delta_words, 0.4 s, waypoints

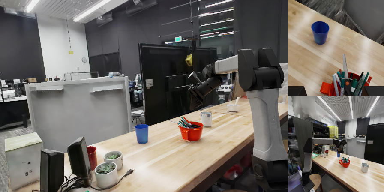R 246 181 828, -70 59 41, 38 -18 91, 26. Camera 381, -1 12 99, 100 7 0

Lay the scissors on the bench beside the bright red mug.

R right 31 down 48 away 52 tipaway 2 ccw 12 tipright 1 close 1
